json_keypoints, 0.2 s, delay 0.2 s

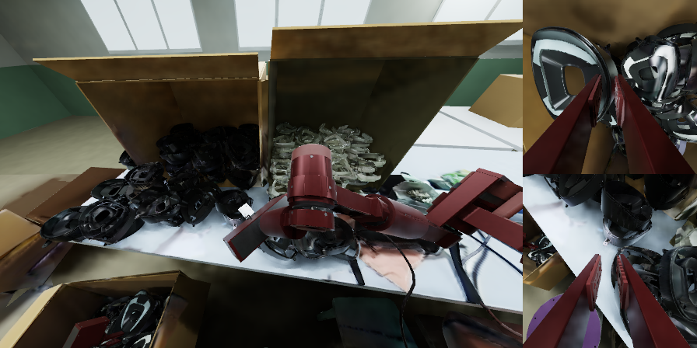R 542 53 903, 44 37 -82, 68 -74 3, 15. L 311 606 422, 29 -35 -89, -91 18 -37, 12. Base. Camera 320 0 1306, 74 2 -67, 1 -100 -2
{"right": {"points": [490.1, 9.3, 1001.4, 530.5, 66.2, 902.2, 554.3, 40.3, 903.3]}, "left": {"points": [276.3, 648.0, 529.2, 296.5, 608.8, 416.4, 326.0, 603.1, 428.3]}, "base": [0.0, 0.0, 0.000]}

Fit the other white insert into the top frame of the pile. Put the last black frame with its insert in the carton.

{"right": {"points": [489.9, 9.3, 1001.3, 530.3, 66.5, 902.2, 554.6, 39.9, 903.3]}, "left": {"points": [242.7, 657.7, 448.8, 252.5, 622.1, 334.2, 272.2, 621.2, 338.0]}}
